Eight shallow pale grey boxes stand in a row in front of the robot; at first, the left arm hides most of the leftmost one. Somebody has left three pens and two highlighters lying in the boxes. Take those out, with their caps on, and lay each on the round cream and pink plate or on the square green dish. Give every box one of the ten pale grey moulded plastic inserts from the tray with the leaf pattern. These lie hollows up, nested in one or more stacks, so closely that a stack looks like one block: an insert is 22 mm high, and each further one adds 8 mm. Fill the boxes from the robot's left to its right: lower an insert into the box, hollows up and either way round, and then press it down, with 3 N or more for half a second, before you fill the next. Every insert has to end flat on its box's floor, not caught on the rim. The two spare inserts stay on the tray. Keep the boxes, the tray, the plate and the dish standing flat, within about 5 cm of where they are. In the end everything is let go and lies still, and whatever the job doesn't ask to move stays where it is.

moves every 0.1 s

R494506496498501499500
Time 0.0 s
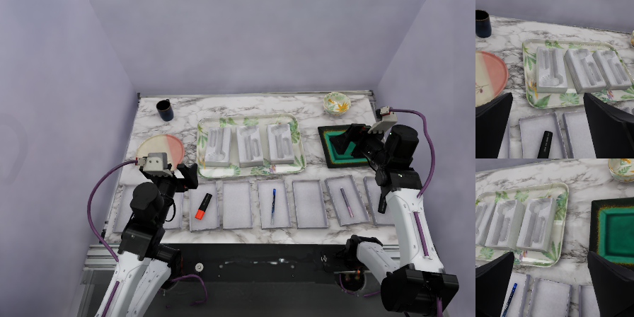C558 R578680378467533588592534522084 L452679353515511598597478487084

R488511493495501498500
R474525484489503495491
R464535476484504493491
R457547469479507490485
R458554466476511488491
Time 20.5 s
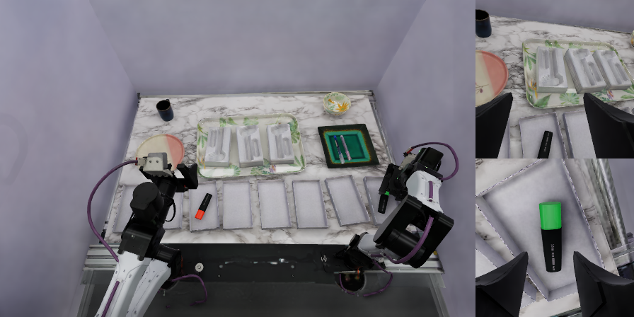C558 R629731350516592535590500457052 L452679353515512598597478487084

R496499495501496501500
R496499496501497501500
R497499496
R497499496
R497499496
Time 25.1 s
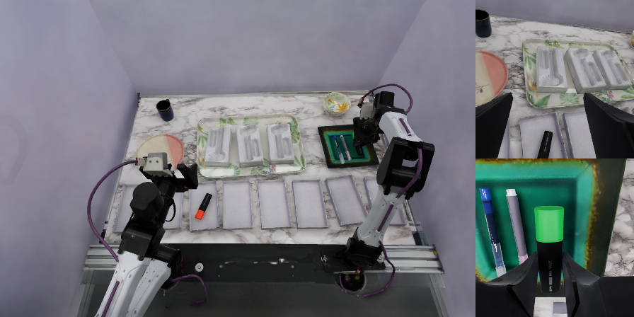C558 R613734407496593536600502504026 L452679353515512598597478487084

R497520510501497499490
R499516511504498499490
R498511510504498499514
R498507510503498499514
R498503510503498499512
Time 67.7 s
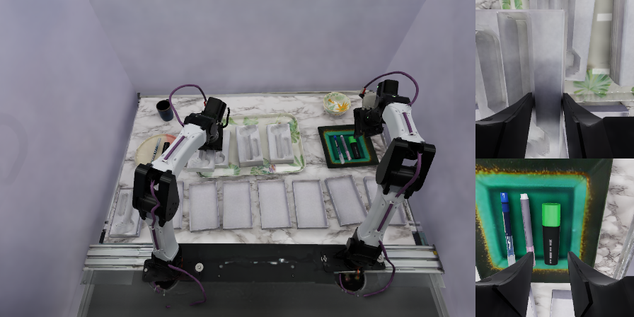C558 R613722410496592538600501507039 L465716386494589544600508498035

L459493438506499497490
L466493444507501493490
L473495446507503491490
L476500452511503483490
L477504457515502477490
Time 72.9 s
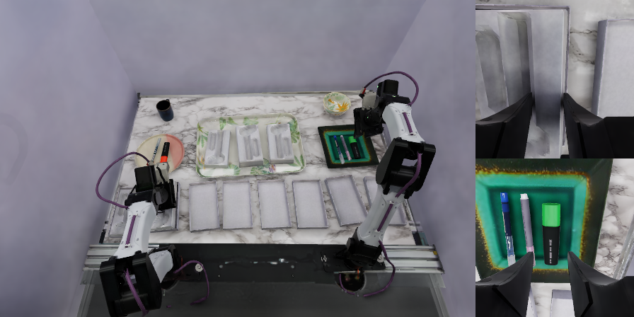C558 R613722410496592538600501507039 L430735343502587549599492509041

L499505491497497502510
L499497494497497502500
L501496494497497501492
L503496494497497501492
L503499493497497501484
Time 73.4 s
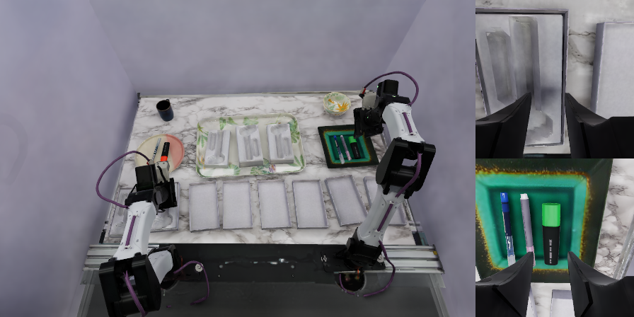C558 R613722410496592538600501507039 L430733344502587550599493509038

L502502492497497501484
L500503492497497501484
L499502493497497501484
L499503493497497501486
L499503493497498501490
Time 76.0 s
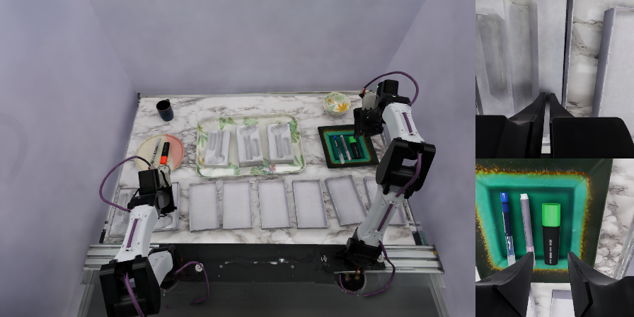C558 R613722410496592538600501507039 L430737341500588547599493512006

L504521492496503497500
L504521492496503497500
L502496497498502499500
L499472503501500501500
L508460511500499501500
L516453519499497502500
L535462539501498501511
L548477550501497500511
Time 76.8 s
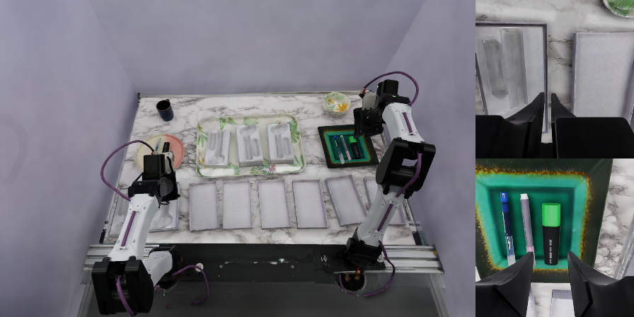C558 R613722410496592538600501507039 L438723349501587549599494509012

L554488557500495499517
L555488561502493499509
L552487561503493498515
L551485559504494498509
L550488558503496497514
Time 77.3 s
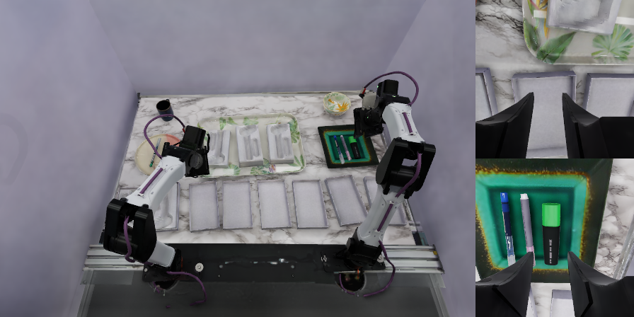C558 R613722410496592538600501507039 L461721370502589546599494509034

L550490557502497497509
L552492558501497498512
L553493558501497499507
L553502556500498500506
L551511552
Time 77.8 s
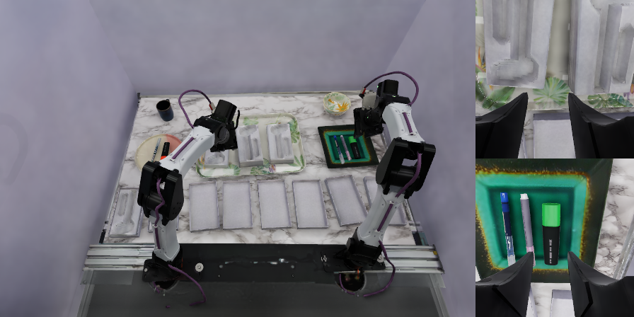C558 R613722410496592538600501507039 L483718394505587549599490508048

L541518543
L533520536499498501500
L521516524
L513509517
L505503510
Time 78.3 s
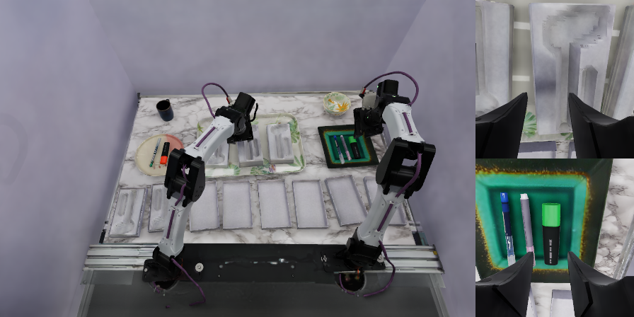C558 R613722410496592538600501507039 L496725406505588547599489509049

L501500506
L499500503
L499501502
L499501503
L499502503
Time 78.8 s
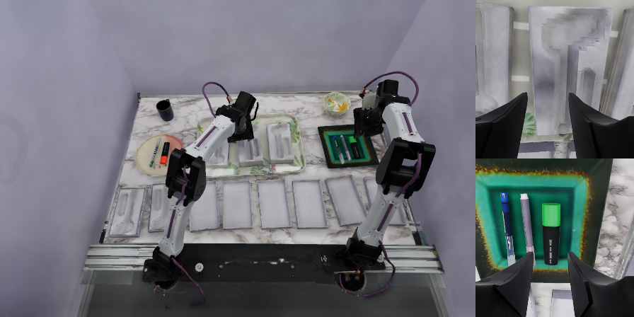C558 R613722410496592538600501507039 L496725407504588548599490510049

L500502503
L500502502
hold
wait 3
L500508499
L499517499499500500500
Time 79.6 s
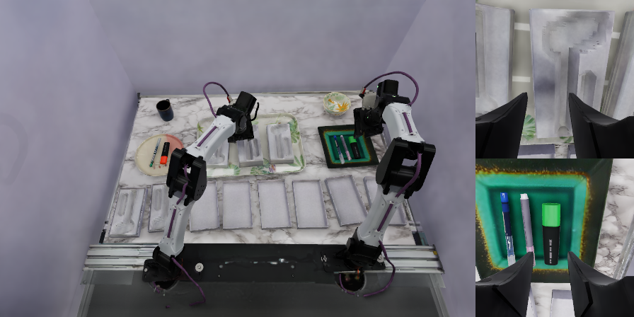C558 R613722410496592538600501507039 L496725407503588548599491510049

L499524499
L499530498
L499524499
L500516501
L501509502
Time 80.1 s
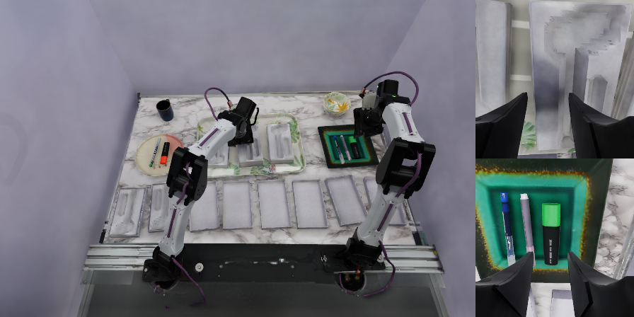C558 R613722410496592538600501507039 L495731407503588547599491510049

L500507501
L500508500500500500495
L499508499500500500495
L499508498499500500493
L499506499
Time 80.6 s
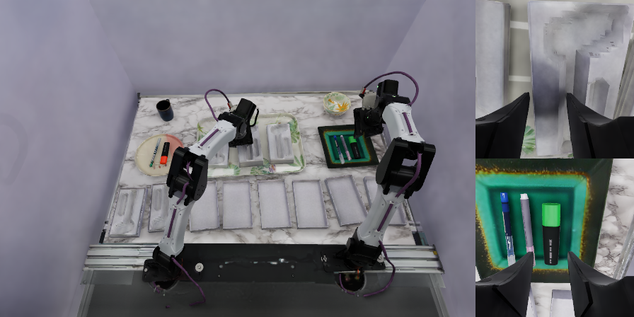C558 R613722410496592538600501507039 L495733407503588547599491510042

L500501500500500500494
hold
L500501500500500500484
L500501499500500500484
L499501499500500500484
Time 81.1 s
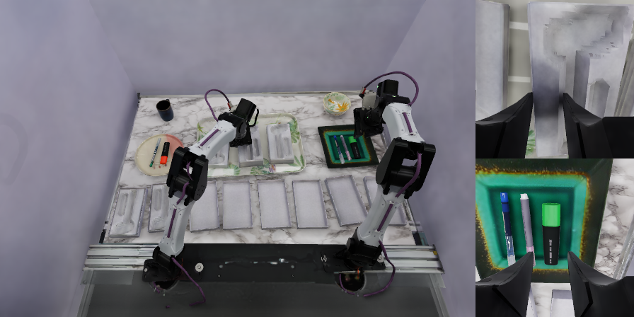C558 R613722410496592538600501507039 L496733407503588548599491510035

L499501499500500500484
L499500499500500500492
L499500499499500500492
L499483499502500499492
L500465500504500498490
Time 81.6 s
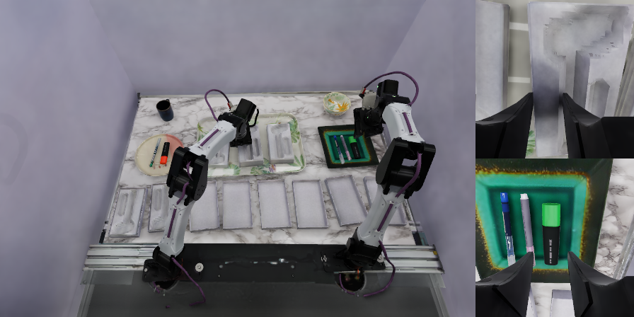C558 R613722410496592538600501507039 L496733407503588548599491510034

L500459499504500498490
L499453499504500498490
L499445499504500498490
L500438500505500497490
L488438490504501499490
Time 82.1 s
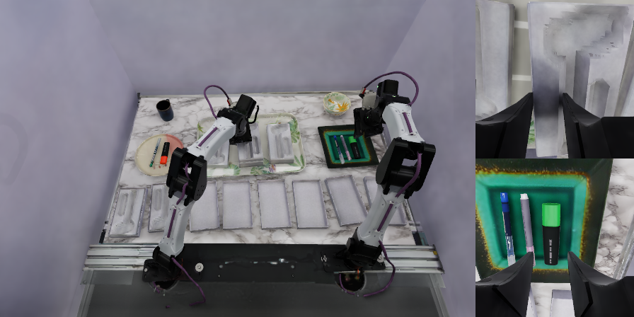C558 R613722410496592538600501507039 L495727407503588547599491510034

L474442479502502500490
L463447461502504500490
L457453449503505499490
L449466439504506499490
L449474439505506499490
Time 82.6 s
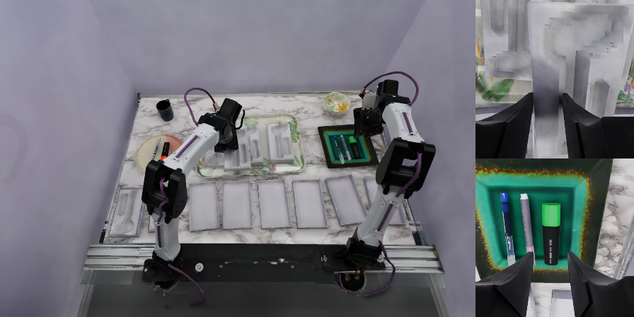C558 R613722410496592538600501507039 L483717390502589545599494509034

L448482439506505500490
L448486441506505501490
L441491442506501505490
L433493442506496510490
L443498450510495518490
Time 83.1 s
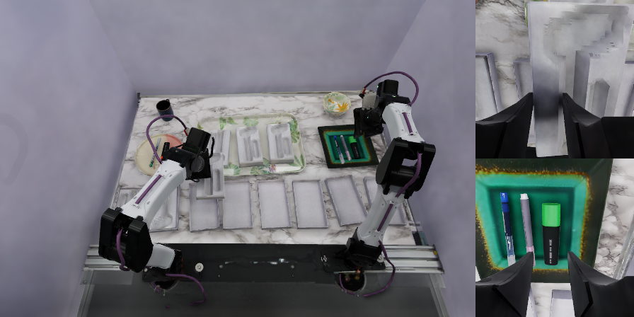C558 R613722410496592538600501507039 L457716360496588547600500510034

L452503456513494526490
L470511465512497526490
L482515473511499522490
L483512484509497513490
L481508491508494506490
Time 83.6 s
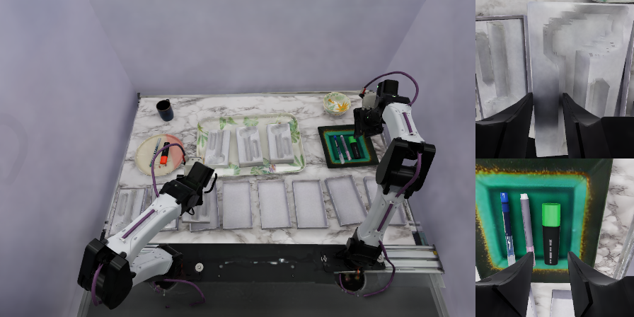C558 R613722410496592538600501507039 L448725344475581553597524509034

L485499499507494502490
L492494504506495500490
L496492507505496500490
L497493506504497500490
L496493505503497501490
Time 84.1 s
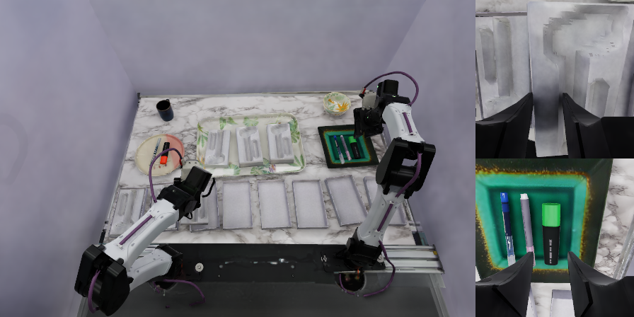C558 R613722410496592538600501507039 L446725343474579556596524512034

L496493505503497501490
L497494504503498501490
L498494504
L500495503
L501495503
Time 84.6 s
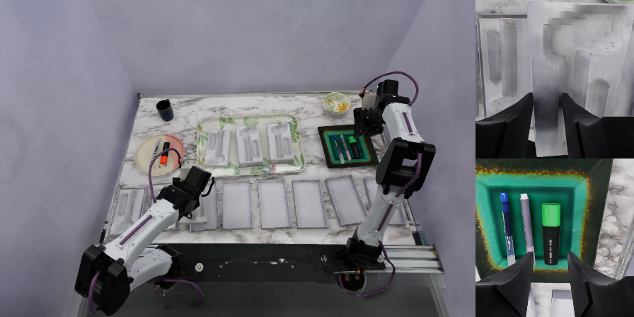C558 R613722410496592538600501507039 L445725344471578556596525514034

L502496502
L502496502
L502496502
L502496502
L502497502
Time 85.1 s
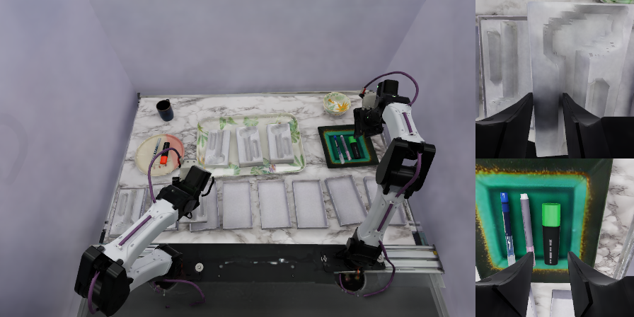C558 R613722410496592538600501507039 L445724344471577557596525515034

hold
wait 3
L505509498496500495490
L510517498492500491490
L511520496493501493490
L511521493495502496490
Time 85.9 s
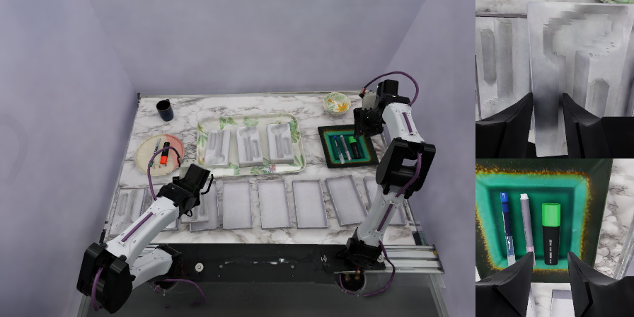C558 R613722410496592538600501507039 L446726345473580554596522515034

L511518490497502498490
L510520486497502498490
L507524478492502499490
L505526472488502498490
L503525473486502499490
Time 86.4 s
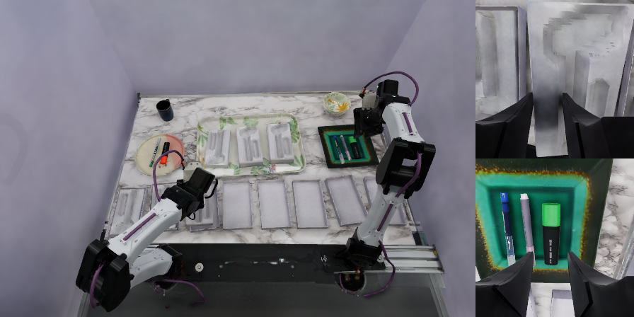C558 R613722410496592538600501507039 L449729342477581554597519513034

L501526472484502499490
L504519479486502499490
L509511486488502497490
L510510489489501497490
L511510489488501497490
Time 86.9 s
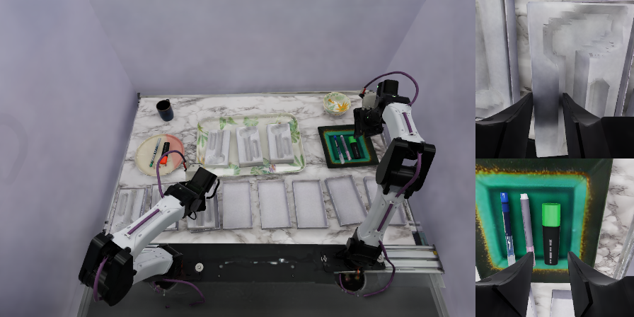C558 R613722410496592538600501507039 L451731340478586547598518512034

L512511490489501498490
L513511490490501498490
L516510489491501498490
L517509489492501497490
L521506494496502494490
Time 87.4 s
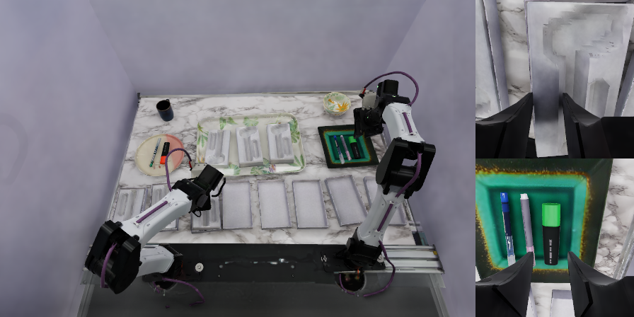C558 R613722410496592538600501507039 L456733340480588542598517511034

L524504500499503491490
L514509495499503492490
L503515490498502493490
L499517489498502493490
L497518488497502494490
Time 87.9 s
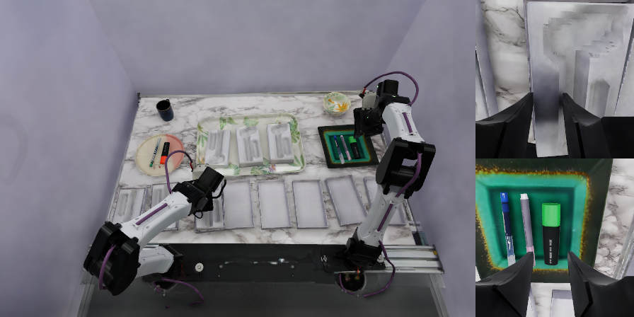C558 R613722410496592538600501507039 L458734340486588545599511511034

L498515489496502495514
L499514489496503497512
L501505491496503498510
L501497493496503498500
L499496493496503499492
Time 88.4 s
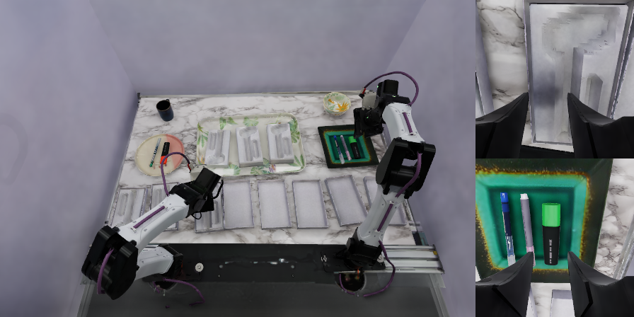C558 R613722410496592538600501507039 L458735341488588545599507512045

L497495494496503499492
L496505491496503500484
L495514487495504500484
L496521485493504501484
L495525484492504502484
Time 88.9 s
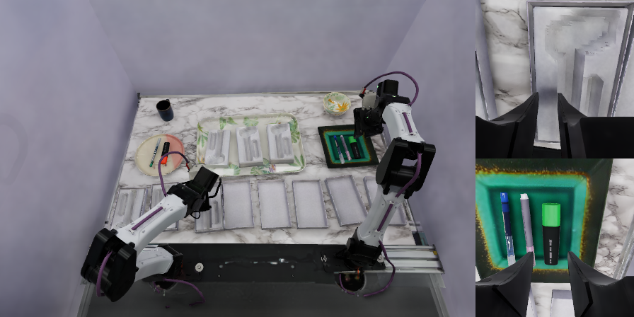C558 R613722410496592538600501507039 L457735341489588546599506512020

L496524485492503502486
L497523487493503501491
L496522486493503501500
L495522484493503502500
L493524481492502502500
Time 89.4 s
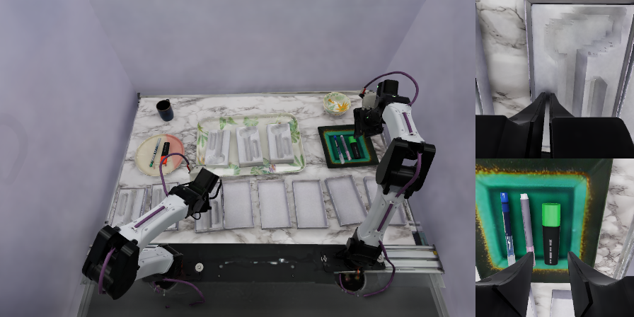C558 R613722410496592538600501507039 L457737341489588545599507511006

L491525479491501503500
L490525480492500503500
L489524480492500504500
L490524480492500504500
L490524480492500504500
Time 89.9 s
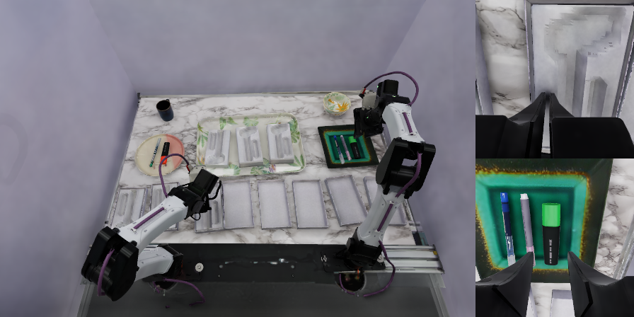C558 R613722410496592538600501507039 L457737341489588546599506511006

L489524480492500504500
L489524480492500504500
L489524480491500504500
L490524480491500504500
L489524480491500505500
L490524480491500505500
L496497491495500502500
L501470503500500500500
L510459515498501499506
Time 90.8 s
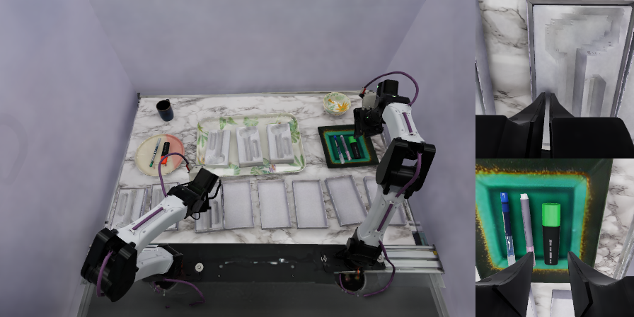C558 R613722410496592538600501507039 L458733342490588547599505512007

L519453527497503498506
L530469545496504497516
L536490556494505497512
L540502560492505497520
L541503561492506497513
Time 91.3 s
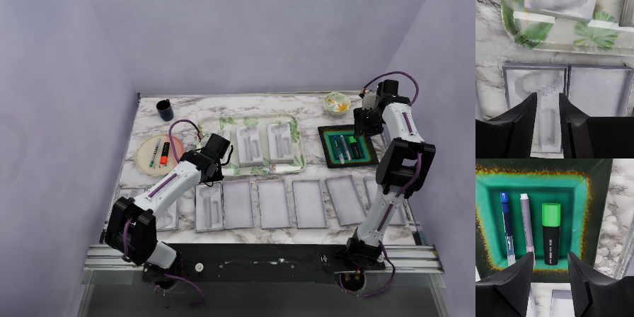C558 R613722410496592538600501507039 L471721366493587549599501512030

L543499564495505495519
L543498565497504495512
L541507563497503495512
L541515562497502495505
L535523553496503495500
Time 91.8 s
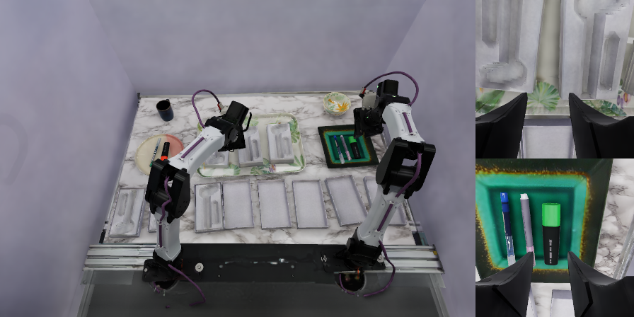C558 R613722410496592538600501507039 L488719397500585552599494511049

L531527544494503496500
L521524527494503497500
L515518516494503497500
L507513502494503498500
L504508496495502498500
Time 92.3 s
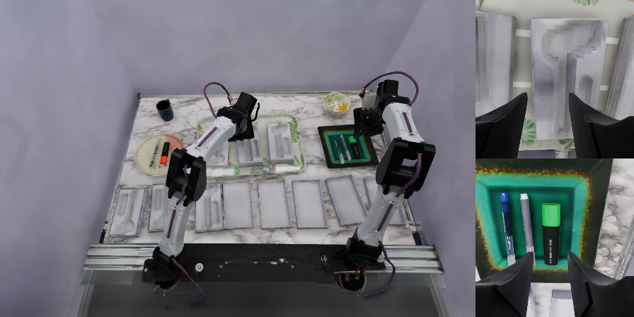C558 R613722410496592538600501507039 L496725409503586551599491510049

L502507494495502499500
L501509493495502499500
L501508493495502499500
L502509493495502499500
L501509494495502499500
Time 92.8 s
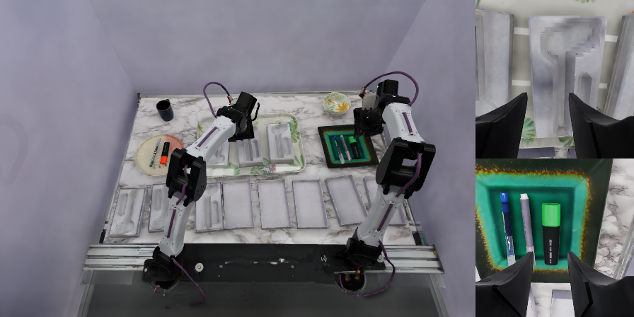C558 R613722410496592538600501507039 L496725408503586550599491509049

L500507496496501500500
L500505498
hold
hold
L500497501
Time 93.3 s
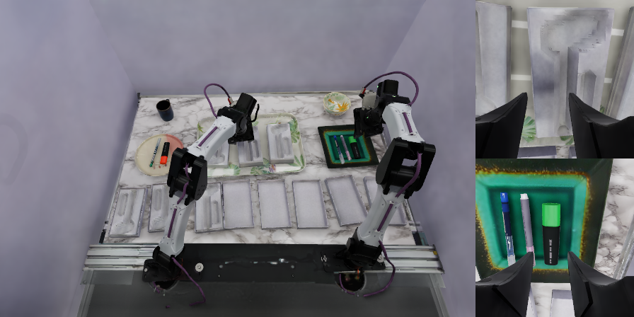C558 R613722410496592538600501507039 L496728407504588546599491509049

L500497501
L500498501
L500498501
L500498501
L500498501
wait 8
L499507498500500500500
L498516496498500501500
L498524495
L497530494
L497526495
L498518497
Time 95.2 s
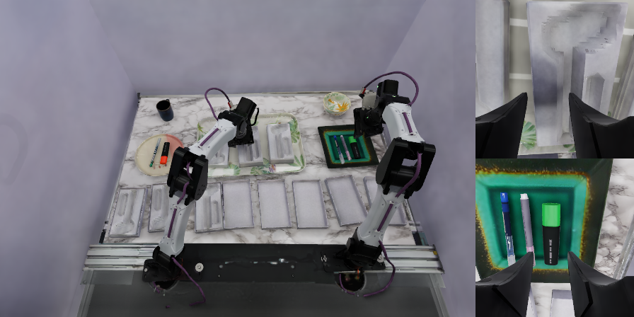C558 R613722410496592538600501507039 L496732406504589546599491509049

L499511498
L498511497
L498512495498500501495
L497513495498500501495
L497511495498500501493
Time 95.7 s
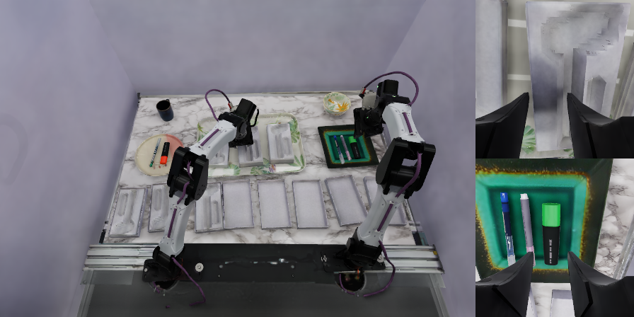C558 R613722410496592538600501507039 L496735406503589546599492509044

L498506497
L500501500500500500494
hold
L500499500501500500484
L500499500500500500484
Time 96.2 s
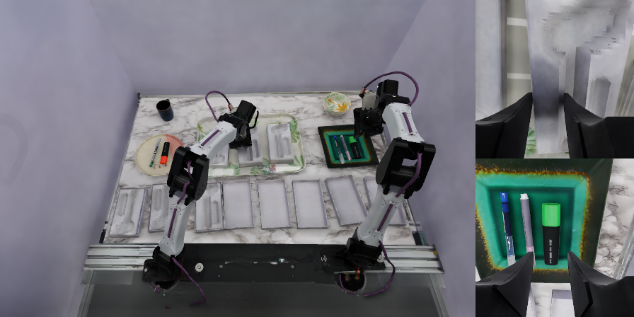C558 R613722410496592538600501507039 L495736406503589545599492509036

L500499500500500500484
L500499499500500500484
L500499499500500500492
L500499499500500500492
L500481501502500499492
